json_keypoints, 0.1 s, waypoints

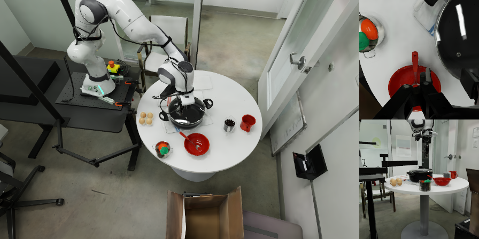R 560 -226 244, -3 2 -100, 41 91 1, 40. Camera 607 -929 1171, -5 57 -82, 99 10 1
{"arm": {"points": [564.2, -228.7, 363.7, 547.8, -253.5, 243.6, 572.6, -198.8, 244.0]}}

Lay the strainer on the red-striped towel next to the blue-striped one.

{"arm": {"points": [595.8, -281.6, 339.8, 580.9, -307.5, 219.7, 607.1, -253.0, 220.0]}}
